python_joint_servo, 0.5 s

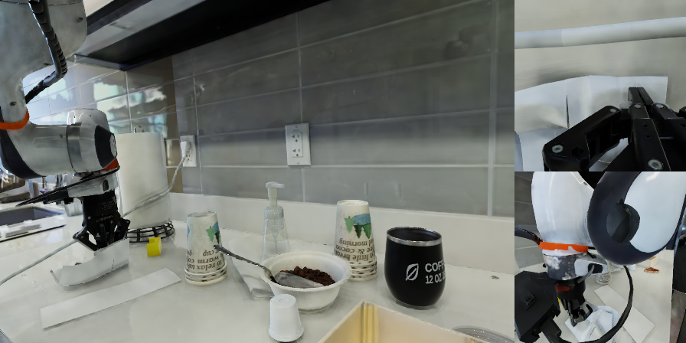R joints 21 20 30 -129 -20 148 141, 433 -344 24, 3 -3 -100, 24 -97 4, 3. Camera -311 -142 275, 72 -69 -9, -70 -72 -6
arm.servo_j([0.362, 0.351, 0.519, -2.251, -0.344, 2.590, 2.453])
arm.gripper.move(0.003)

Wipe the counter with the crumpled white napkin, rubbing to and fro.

arm.servo_j([0.223, 0.192, 0.537, -2.497, -0.212, 2.662, 2.237])
arm.gripper.move(0.018)
